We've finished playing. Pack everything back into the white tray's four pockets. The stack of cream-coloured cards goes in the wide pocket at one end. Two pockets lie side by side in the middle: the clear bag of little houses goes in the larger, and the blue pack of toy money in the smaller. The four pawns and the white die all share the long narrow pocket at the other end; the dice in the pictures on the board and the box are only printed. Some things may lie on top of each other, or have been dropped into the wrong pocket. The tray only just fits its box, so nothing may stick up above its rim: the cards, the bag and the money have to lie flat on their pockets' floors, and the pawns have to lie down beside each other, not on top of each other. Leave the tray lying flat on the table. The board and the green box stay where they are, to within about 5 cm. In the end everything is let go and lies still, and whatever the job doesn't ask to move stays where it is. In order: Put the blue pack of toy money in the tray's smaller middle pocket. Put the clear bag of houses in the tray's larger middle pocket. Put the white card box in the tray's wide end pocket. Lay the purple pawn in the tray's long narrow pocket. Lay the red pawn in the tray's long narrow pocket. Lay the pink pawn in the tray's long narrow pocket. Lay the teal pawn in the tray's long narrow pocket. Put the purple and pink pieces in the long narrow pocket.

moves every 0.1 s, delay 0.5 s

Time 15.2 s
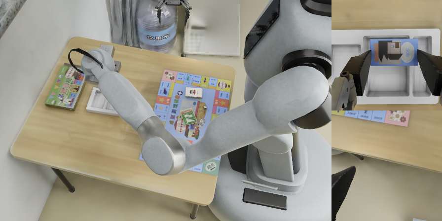C559 R506743491497587450400500505099e597666529 L452764431506594534598500482055e502699334

hold
hold
L499504500
L499508500
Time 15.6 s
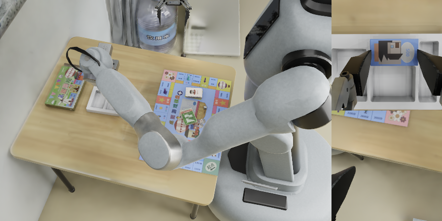C559 R506743491497587450400500505099e597666529 L450765433506594533598500482055e500696336

L501510500
L502509500
L502507500
L501507501e499498497
L502509501e498498497
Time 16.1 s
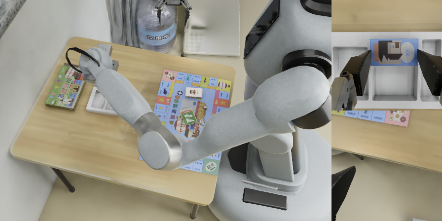C559 R506743491497587450400500505099e597666529 L449766433506594533598500483055e500696336

L499507498
L499506497
L499507497
L500507497500500500514
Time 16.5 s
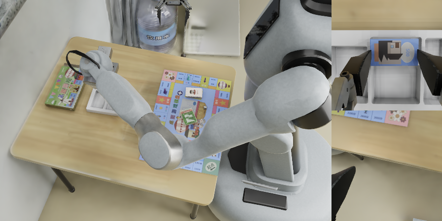C559 R506743491497587450400500505099e597666529 L450769433506594533598500483055e501697336

L500506497
L501505497
L500501499500500500494
L501501500500500500491
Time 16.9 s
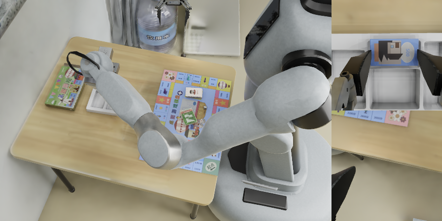C559 R506743491497587450400500505099e597666529 L450770433506594534598500482055e500696336

L501501500500500500493
hold
hold
hold
